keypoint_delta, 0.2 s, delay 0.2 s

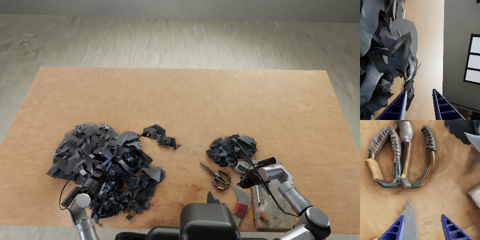R 348 1265 290, -38 92 11, 59 15 79, 46. L -405 1148 371, 20 41 89, 9 -91 40, 33. Camera 1333, 0 87 49, 100 0 0

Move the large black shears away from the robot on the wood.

R474502512490492489481495505 L500500500500496502499504498
